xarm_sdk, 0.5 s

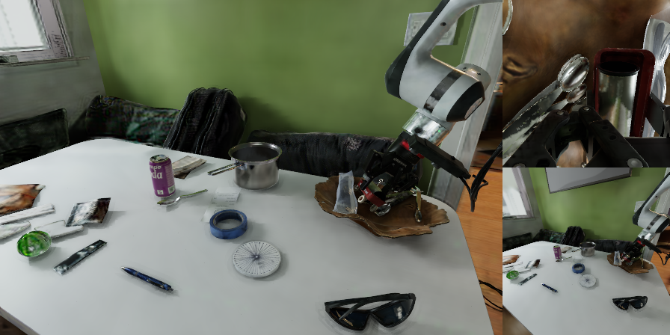R 543 -73 62, 33 41 -85, 61 60 52, 51. Camera 245 576 441, 70 -57 -42, -64 -77 -3
arm.set_servo_cartesian([542.9, -72.7, 62.0, 148.6, -3.2, 136.2])
arm.set_gripper_position(492)

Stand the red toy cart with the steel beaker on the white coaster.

arm.set_servo_cartesian([534.2, -33.3, 138.9, 156.7, -2.8, 136.0])
arm.set_gripper_position(107)
